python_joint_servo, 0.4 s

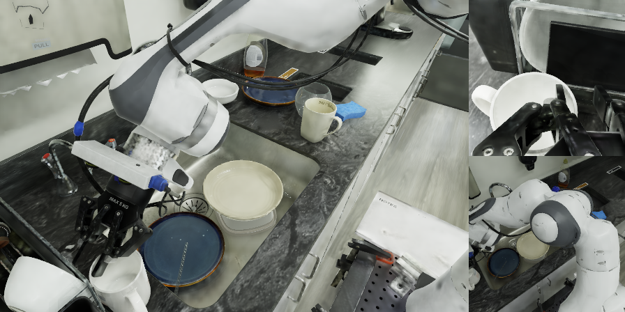R joints -20 32 45 -117 53 139 53, 528 371 93, -11 81 -58, 98 17 5, 35. Camera 205 449 542, 44 -63 -64, -80 -60 5
arm.servo_j([-0.349, 0.562, 0.779, -2.041, 0.927, 2.431, 0.927])
arm.gripper.move(0.035)

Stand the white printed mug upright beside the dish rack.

arm.servo_j([-0.355, 0.554, 0.782, -2.049, 0.925, 2.429, 0.932])
